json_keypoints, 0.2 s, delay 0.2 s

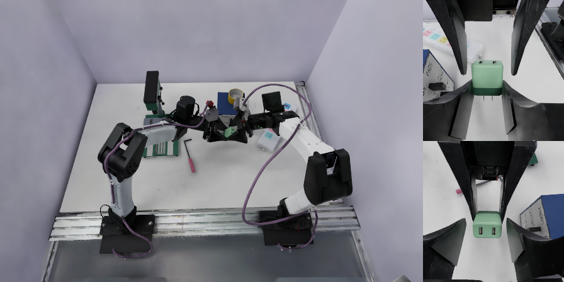R 309 -101 194, 13 91 -38, 99 -14 1, 62. L 314 -83 166, -17 -98 -14, -99 17 1, 41. Camera -184 -2 954, 51 -2 -86, -3 -100 1
{"right": {"points": [292.9, -210.3, 239.5, 268.2, -94.9, 193.4, 349.2, -106.4, 193.8]}, "left": {"points": [333.6, 34.3, 182.8, 283.4, -77.6, 166.0, 343.7, -87.9, 165.4]}}

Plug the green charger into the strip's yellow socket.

{"right": {"points": [291.7, -212.3, 232.4, 269.6, -96.9, 184.5, 350.4, -110.6, 184.4]}, "left": {"points": [333.8, 34.3, 182.7, 303.7, -81.1, 165.8, 323.4, -84.4, 165.6]}}
